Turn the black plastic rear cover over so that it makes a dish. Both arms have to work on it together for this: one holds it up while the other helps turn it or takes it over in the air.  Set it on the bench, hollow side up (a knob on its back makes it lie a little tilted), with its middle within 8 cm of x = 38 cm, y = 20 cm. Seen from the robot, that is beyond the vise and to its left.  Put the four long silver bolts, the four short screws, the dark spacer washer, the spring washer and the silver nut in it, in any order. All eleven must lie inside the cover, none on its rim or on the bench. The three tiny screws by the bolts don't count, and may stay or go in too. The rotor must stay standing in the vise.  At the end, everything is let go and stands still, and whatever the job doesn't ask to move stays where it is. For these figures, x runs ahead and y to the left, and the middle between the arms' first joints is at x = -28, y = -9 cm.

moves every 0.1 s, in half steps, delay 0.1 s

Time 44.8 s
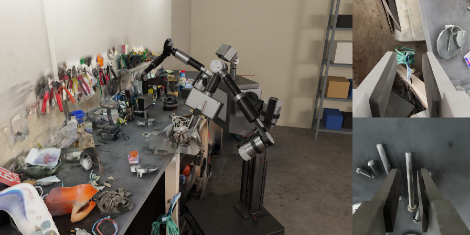C520 R445694777501600499534500594012e482583850 L516629568457590492419466547019e587623524

R500510500
R502508501
R502506501
R500506500
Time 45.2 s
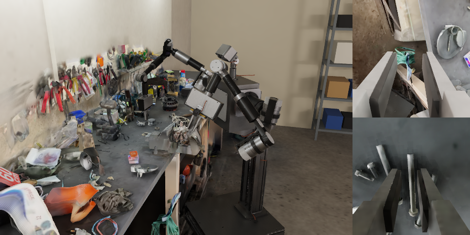C520 R445695777501600499534501594012e482584850 L516629568457590492419466547019e587623524

R500506500
R500506500
R500506500
R500504500
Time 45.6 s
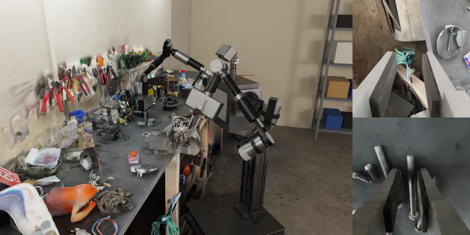C520 R445696777501600499534501594012e482584850 L516629568457590492419466547019e587623524

R500504500
R500506500
R500506500
R500504500
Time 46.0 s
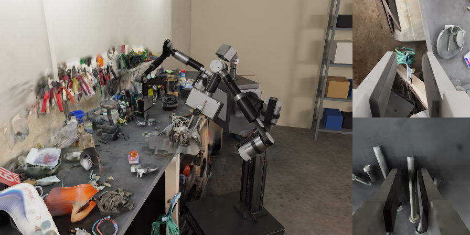C520 R445697777501600499534501594012e481584850 L516629568457590492419466547019e587623524

R500500500
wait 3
R500486500
R500468500
R500476500
R498492499
hold
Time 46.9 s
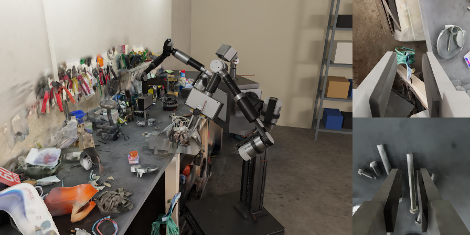C520 R445694777500600499534501594012e482583850 L516629568457590492419466547019e587623524

hold
R502504501502500501500
R503508503
R501506503
R500506500
R500506500
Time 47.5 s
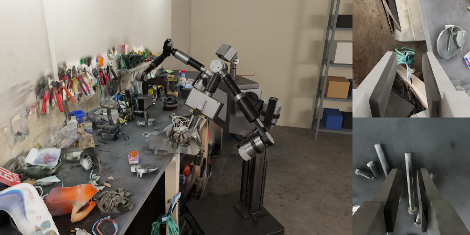C520 R445694777500600500534500594012e482583850 L516629568457590492419466547019e587623524

R500508500
R500508500
R500506500
R500504500
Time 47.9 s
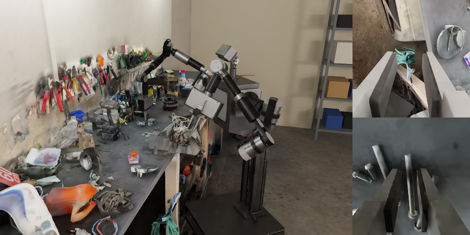C520 R445696777500600500534500594012e482584849 L516629568457590492419466547019e587623524

R500504500
R500506500
R500506500
R500504500
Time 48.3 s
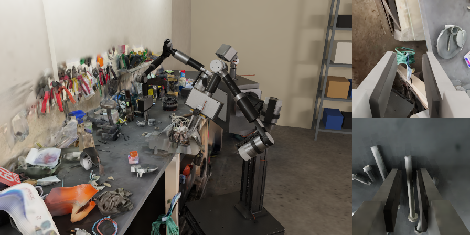C520 R445697777500600500534500594012e481584849 L516629568457590492419466547019e587623524

R500504500
R502506501
R500506500
R500500500
R500500500
